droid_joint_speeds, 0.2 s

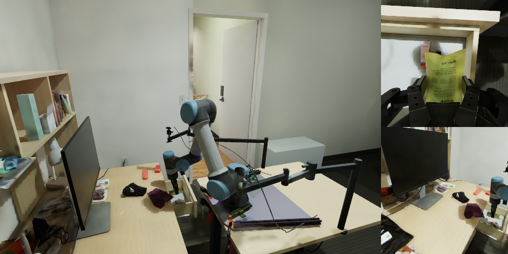R joints -242 -61 131 -157 -99 117, 288 -333 -54, -16 -2 -99, -2 100 -2, 53. Camera 556 931 813, -27 -91 -30, -96 29 0

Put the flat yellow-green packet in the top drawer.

[-0.33, 0.80, -0.10, -0.79, 0.34, -0.23, 0.85]
